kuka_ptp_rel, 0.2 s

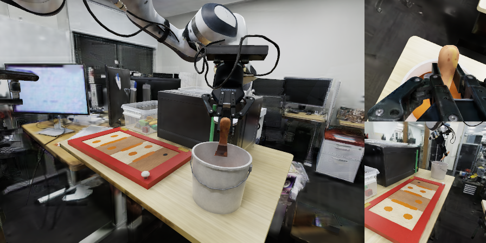R joints -25 35 -8 -73 -22 86 -48, 478 -419 225, -54 -22 -81, -34 94 -2, 23. Camera 74 -554 354, 81 52 -27, 55 -83 5

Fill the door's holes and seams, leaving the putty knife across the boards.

PTP_REL {A1 0.14, A2 -0.73, A3 0.18, A4 3.67, A5 0.29, A6 -4.36, A7 -0.69}
GRIP(0.3)
